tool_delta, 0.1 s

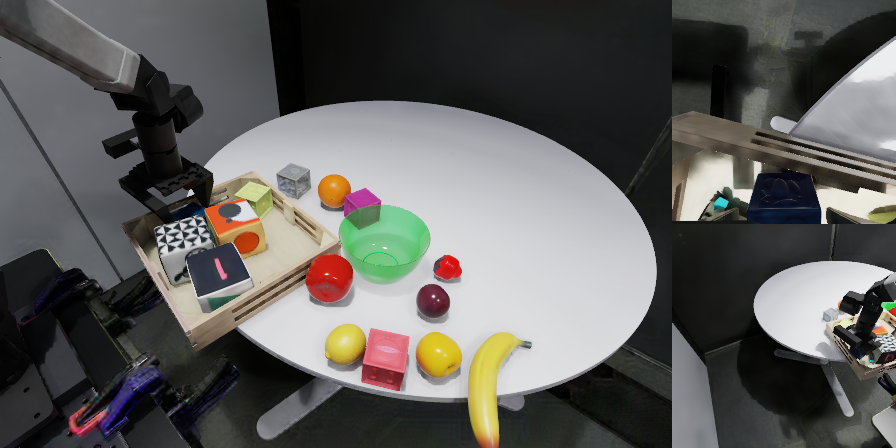R -282 435 526, -15 99 9, 57 1 82, 74. Camera 484, 0 65 76, 100 0 0

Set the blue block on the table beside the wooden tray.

R499501500500500500495
